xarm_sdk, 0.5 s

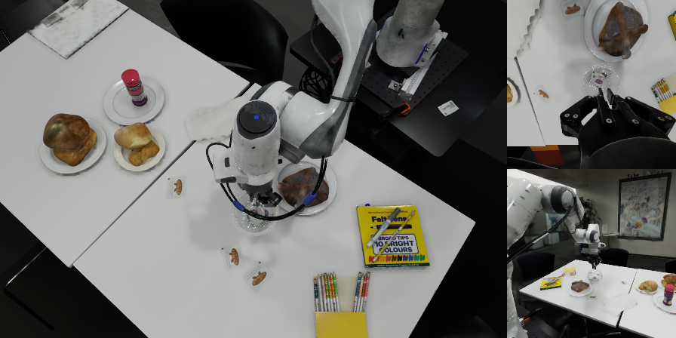R 686 64 125, 0 1 -100, -10 99 1, 17. Camera 960 333 1037, -32 -33 -89, -72 70 0
arm.set_servo_cartesian([685.8, 63.9, 124.9, 179.4, 0.0, -174.2])
arm.set_gripper_position(163)

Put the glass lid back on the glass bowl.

arm.set_servo_cartesian([688.6, 62.6, 119.6, 179.8, 0.0, -174.2])
arm.set_gripper_position(1)
